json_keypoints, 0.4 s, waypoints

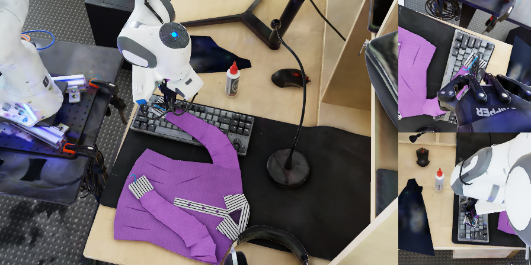R 404 32 74, -12 14 -98, -21 96 16, 29. Camera 608 -701 1120, -8 52 -85, 99 16 1
{"arm": {"points": [418.3, 15.4, 192.2, 409.0, 8.3, 70.3, 398.8, 55.3, 78.1]}}

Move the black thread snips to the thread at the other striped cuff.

{"arm": {"points": [423.8, 16.7, 185.1, 412.8, 10.7, 63.3, 402.6, 57.4, 71.6]}}
